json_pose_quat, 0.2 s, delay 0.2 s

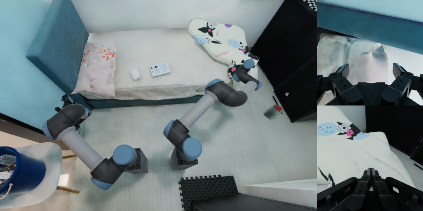R 763 -917 179, 56 -53 -64, -68 -73 0, 1. L 593 757 97, 96 6 -26, 24 27 93, 85. Camera -149 -3 1231, 46 -3 -89, -8 -100 -1
{"right": {"position": [0.763, -0.917, 0.179], "rotation": [0.156, 0.842, -0.333, 0.395], "gripper": 0.001}, "left": {"position": [0.593, 0.757, 0.097], "rotation": [0.472, 0.464, 0.643, 0.384], "gripper": 0.085}}

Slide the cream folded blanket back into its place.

{"right": {"position": [0.765, -0.921, 0.177], "rotation": [0.155, 0.841, -0.335, 0.395], "gripper": 0.000}, "left": {"rotation": [0.472, 0.464, 0.644, 0.384]}}
